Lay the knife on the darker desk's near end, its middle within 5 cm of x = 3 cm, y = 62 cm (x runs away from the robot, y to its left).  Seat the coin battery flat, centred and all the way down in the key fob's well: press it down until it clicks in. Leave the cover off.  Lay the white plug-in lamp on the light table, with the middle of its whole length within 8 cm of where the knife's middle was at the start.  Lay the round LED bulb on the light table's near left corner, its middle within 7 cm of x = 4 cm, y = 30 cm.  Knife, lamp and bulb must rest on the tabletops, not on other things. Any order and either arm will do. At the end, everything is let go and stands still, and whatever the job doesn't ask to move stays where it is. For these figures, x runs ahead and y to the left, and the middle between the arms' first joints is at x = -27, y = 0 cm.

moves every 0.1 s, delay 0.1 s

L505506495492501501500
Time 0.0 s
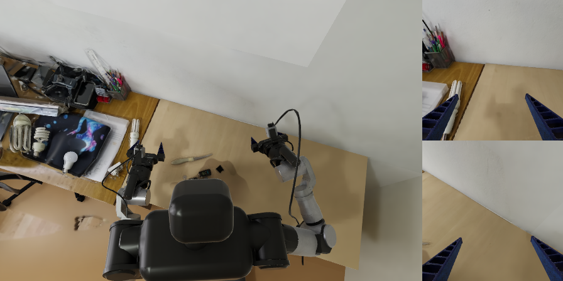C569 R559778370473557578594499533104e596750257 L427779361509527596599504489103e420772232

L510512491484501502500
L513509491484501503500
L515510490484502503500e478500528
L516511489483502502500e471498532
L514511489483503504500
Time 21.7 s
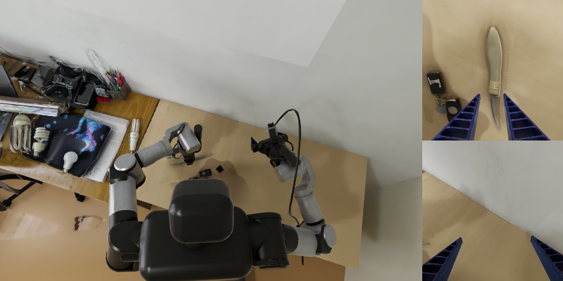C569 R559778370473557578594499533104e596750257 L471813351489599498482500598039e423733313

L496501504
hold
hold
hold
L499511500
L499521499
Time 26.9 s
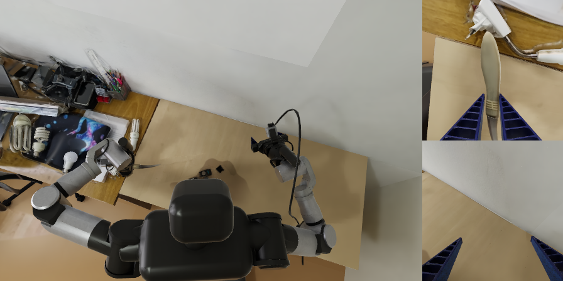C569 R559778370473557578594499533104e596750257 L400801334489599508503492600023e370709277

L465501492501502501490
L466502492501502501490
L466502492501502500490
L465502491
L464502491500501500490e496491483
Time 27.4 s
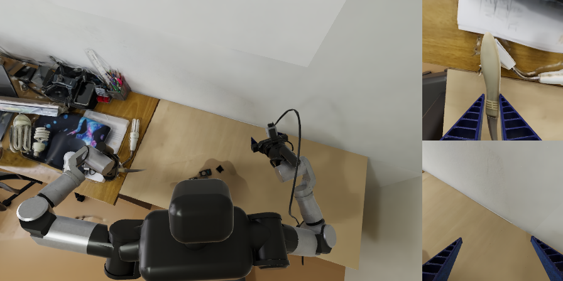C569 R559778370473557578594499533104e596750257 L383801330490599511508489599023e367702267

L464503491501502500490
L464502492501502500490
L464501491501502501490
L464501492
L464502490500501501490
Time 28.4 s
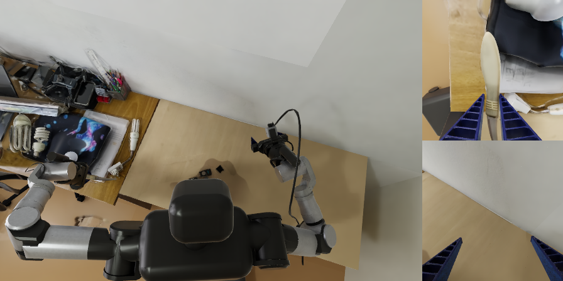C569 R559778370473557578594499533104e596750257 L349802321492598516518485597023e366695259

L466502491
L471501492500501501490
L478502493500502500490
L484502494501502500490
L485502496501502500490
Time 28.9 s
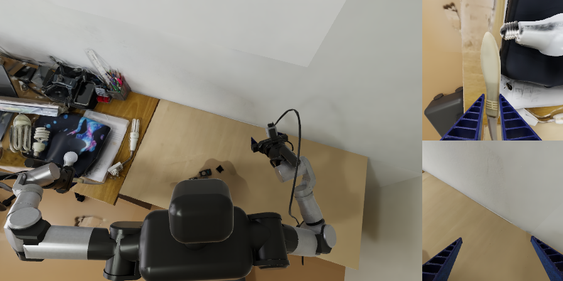C569 R559778370473557578594499533104e596750257 L337802318492598518522484596023e365696258

L487501496501502500490
L489501497501502500490
L490502497501502501490
L491502497501502500490
L494502497
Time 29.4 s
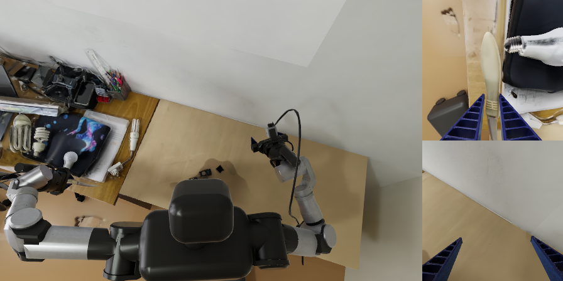C569 R559778370473557578594499533104e596750257 L332802317493598521527481595023e365698258

L494501497
L494502498500502500490
L494502498
L494502497501501500490
L493501497501502500490
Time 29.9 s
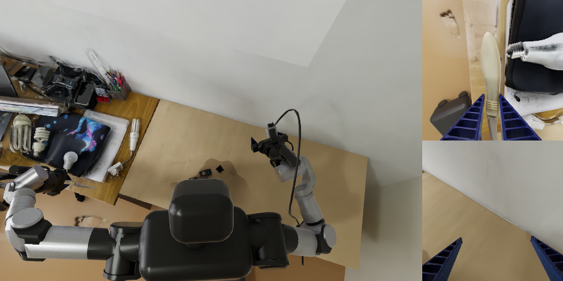C569 R559778370473557578594499533104e596750257 L329802316494597522529480594023e365699258

L493501497
L497501499
hold
hold
hold
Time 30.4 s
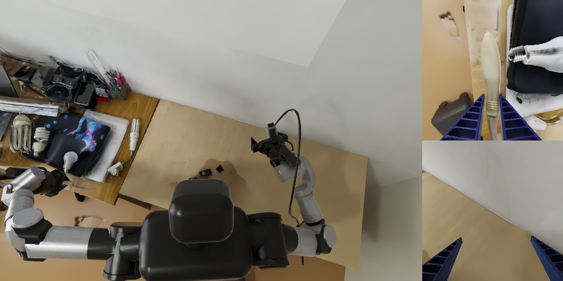C569 R559778370473557578594499533104e596750257 L327802315494597522530480593023e365702258

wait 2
L498512496
L495523493
L495529494500501500490
L495528497
L497518498
L497513501
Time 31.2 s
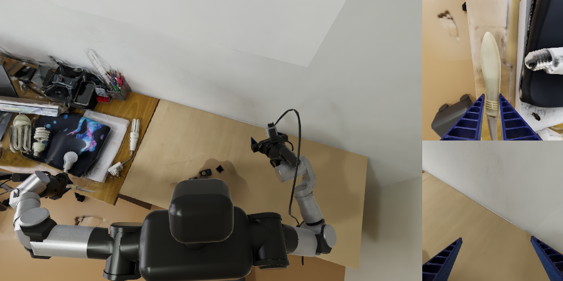C569 R559778370473557578594499533104e596750257 L326814313495597523531480593023e365710260

L496514504
L500515503
L499511502
L498507501
L499506501
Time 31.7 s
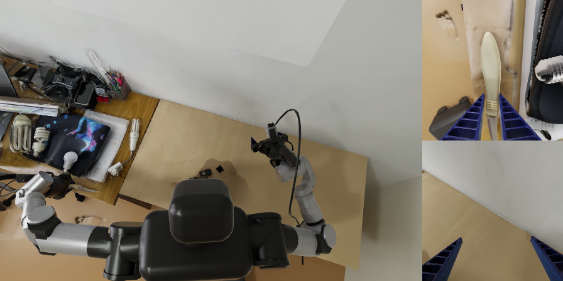C569 R559778370473557578594499533104e596750257 L325820315494597523531480593023e366717262

L499506501
L500507501
L499507501
L499507501
L499504500499500500514
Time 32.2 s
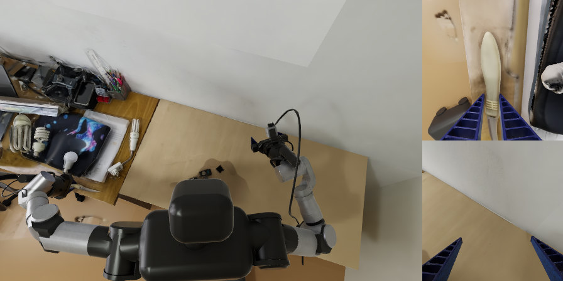C569 R559778370473557578594499533104e596750257 L325824316494597523531480593023e367720264

L499502500499500500509
L500501500500500500505
hold
hold
hold
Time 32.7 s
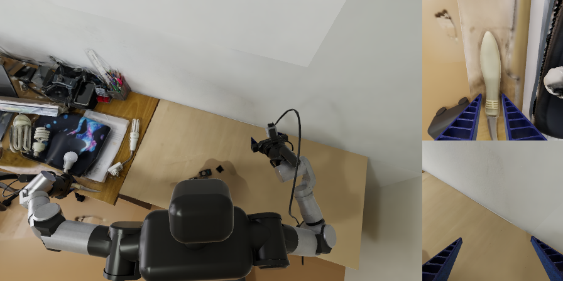C569 R559778370473557578594499533104e596750257 L325824316494597523531480593032e367719264

hold
L500486496
L501473493
L501459493500503501500
L504453493499505502500
L502450498498509504511
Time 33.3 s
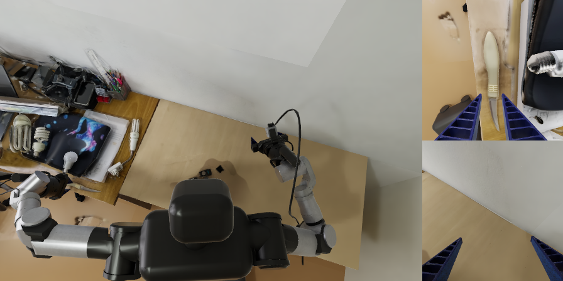C569 R559778370473557578594499533104e596750257 L325808313493597522534481592032e365707259

L504452502498514505511
L505463514498515505511
L506474523498514505506
L508486533500514505508
L507492536500514505505
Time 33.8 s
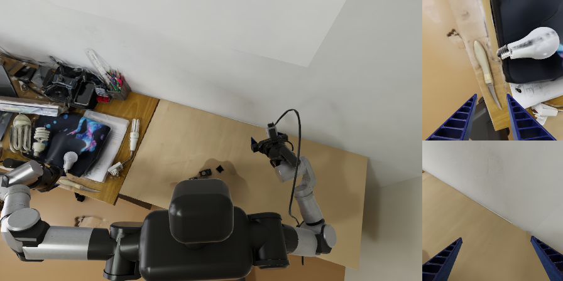C569 R559778370473557578594499533104e596750257 L326791320488597520558491581049e366697260

L508497534499514505507
L506496533499513505505
L505497527499513505507
L504497522499514505505
L503499516499514505506
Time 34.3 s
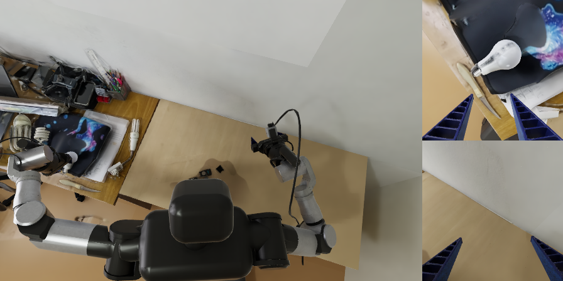C569 R559778370473557578594499533104e596750257 L327790333483597520578501562059e366704267

L503500513499513505500
L502500511498514506507
L504500511498514505505
L504500510498514505507
L503500510498514505505
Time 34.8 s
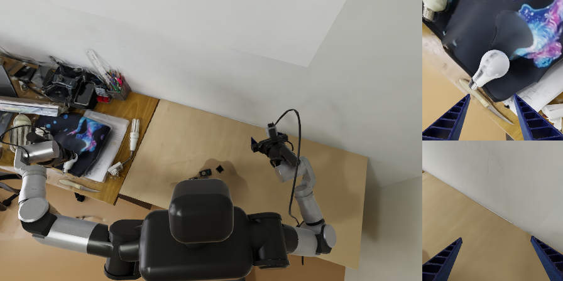C569 R559778370473557578594499533104e596750257 L327789339478595521591512541069e367705270

L504501507499508503500
L503501506499507503505
L502500506498510504505
L503500507499509503500
L503501507499509503505
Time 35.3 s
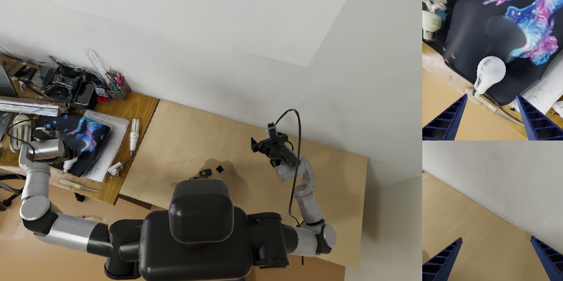C569 R559778370473557578594499533104e596750257 L328789342476594522595519524076e368706272

L503501508499511504500
L503501507499509503500
L502501503499504501500e500506500
L502500502
L501500501
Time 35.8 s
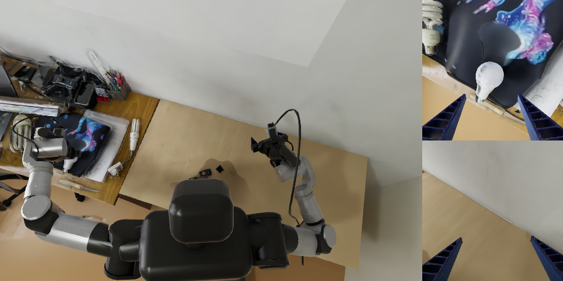C569 R559778370473557578594499533104e596750257 L328789344474594523596523513080e368708273

hold
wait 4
L496510502500501501500
L492519505500502501500
L491524505
L489523505500501501500
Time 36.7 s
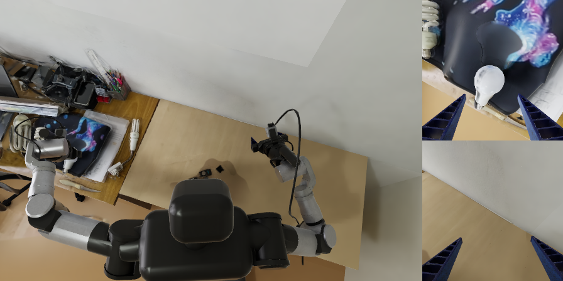C569 R559778370473557578594499533104e596750257 L326796346474594523597524511080e370712275

L491522505
L493521505
L495515505500499500494
L496510503500499500494
L497504502500500500484
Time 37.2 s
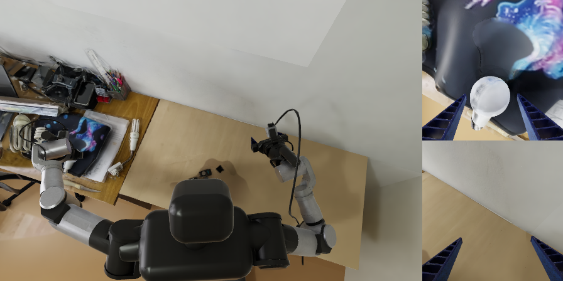C569 R559778370473557578594499533104e596750257 L323805348474594523597524510075e373719281

L499501501500500500484
L500499501500500500484
L500500500500500500486
L500500500500500500490
L500500500500500500492
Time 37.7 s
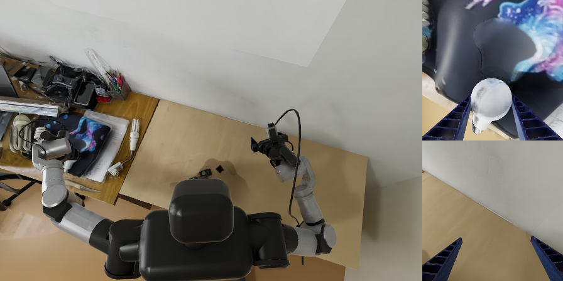C569 R559778370473557578594499533104e596750257 L322806348474594523597524510058e374720282

L500500500500500500492
L500490500
L500481501
L499474501
L501474502
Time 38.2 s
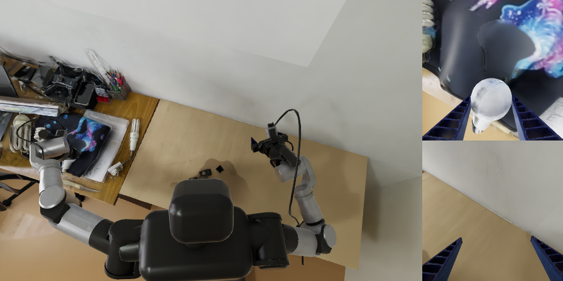C569 R559778370473557578594499533104e596750257 L322800347474594523597524510058e373717281

L500483502
L501494502
hold
hold
hold
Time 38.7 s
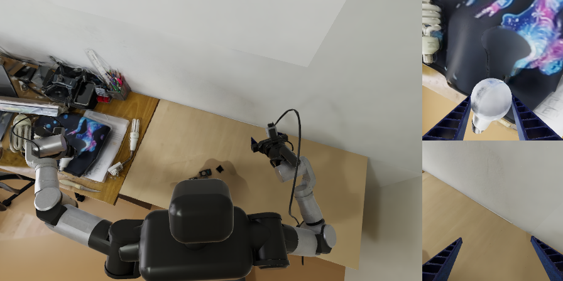C569 R559778370473557578594499533104e596750257 L323796348474594523597524510058e371714279

hold
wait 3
L512501497
L525502494
L533504493
L534504492
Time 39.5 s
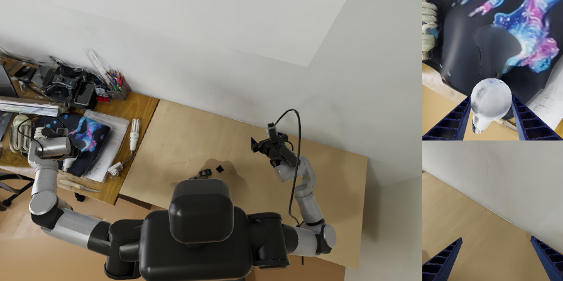C569 R559778370473557578594499533104e596750257 L331796347474594523596524512058e369712275

L534504492
L534504492
L535504492
L534504491
L534504491
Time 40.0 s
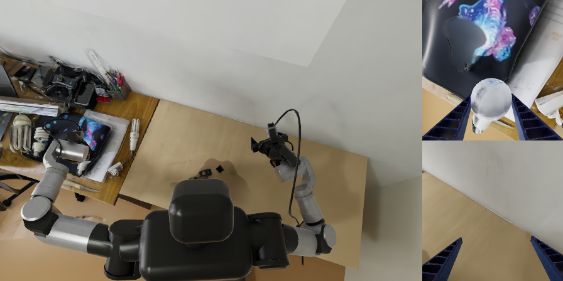C569 R559778370473557578594499533104e596750257 L349797344474594524596524511058e367707270

L534503491
L534503491
L534503491
L534504492
L535503493e501510502
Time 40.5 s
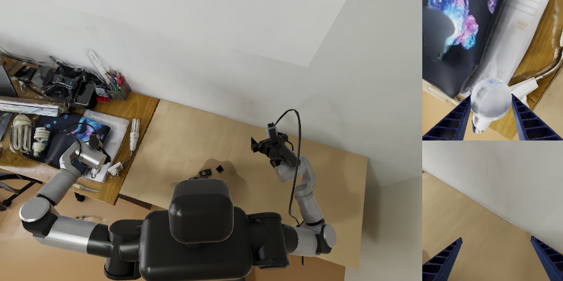C569 R559778370473557578594499533104e596750257 L366798340473594523596524511058e367707270

L536503493e501512503
L536503493
L536503493
L536503494
L536503493
